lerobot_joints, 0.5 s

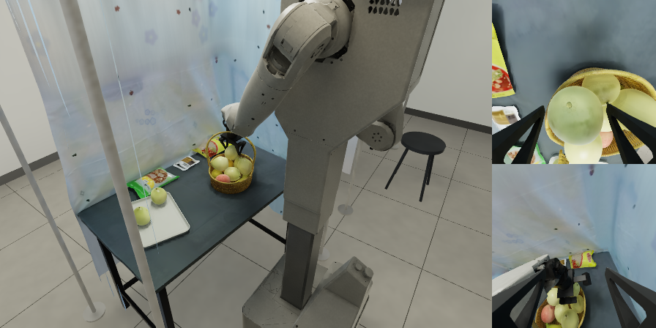R joints 30 7 -8 127 -15 -28 1, 446 -255 407, 94 -3 -34, -14 -94 -31, 89. L joints 33 -8 -58 -40 -46 35 62, 525 -162 114, -2 -2 -100, -100 9 1, 89. Torso joints -30. Base. Camera -371 951 1003, 49 -67 -56, -81 -59 0
{"right_j1.pos": 30.0, "right_j2.pos": 7.5, "right_j3.pos": -8.0, "right_j4.pos": 126.6, "right_j5.pos": -15.0, "right_j6.pos": -27.6, "right_j7.pos": 0.9, "right_grip.pos": 99, "left_j1.pos": 32.9, "left_j2.pos": -7.7, "left_j3.pos": -57.7, "left_j4.pos": -40.4, "left_j5.pos": -46.4, "left_j6.pos": 35.3, "left_j7.pos": 61.9, "left_grip.pos": 99, "t1.pos": -30.0, "forward.pos": 0.0, "left.pos": 0.0, "turn_left.pos": 0.0}

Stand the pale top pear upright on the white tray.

{"right_j1.pos": 30.0, "right_j2.pos": 7.5, "right_j3.pos": -8.0, "right_j4.pos": 126.6, "right_j5.pos": -15.0, "right_j6.pos": -27.6, "right_j7.pos": 0.9, "right_grip.pos": 99, "left_j1.pos": 32.9, "left_j2.pos": -7.6, "left_j3.pos": -58.1, "left_j4.pos": -40.4, "left_j5.pos": -46.4, "left_j6.pos": 36.0, "left_j7.pos": 61.5, "left_grip.pos": 75, "t1.pos": -30.0, "forward.pos": 0.0, "left.pos": 0.0, "turn_left.pos": 0.0}
